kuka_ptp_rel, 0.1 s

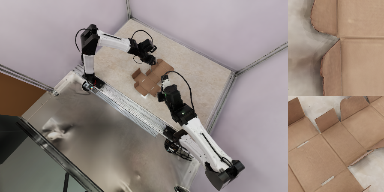R joints 63 59 47 -26 12 9, 180 -127 208, 53 59 -61, 74 -67 0, 0. L joints -41 114 81 -23 1 -39, 379 71 78, 41 -37 -83, -11 -93 36, 57. Camera -81 -171 819, 24 17 -96, 57 -82 0

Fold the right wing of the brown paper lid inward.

L: PTP_REL {A1 -0.03, A2 0.46, A3 0.12, A4 0.33, A5 -0.02, A6 -0.02}
L: GRIP(56.5)
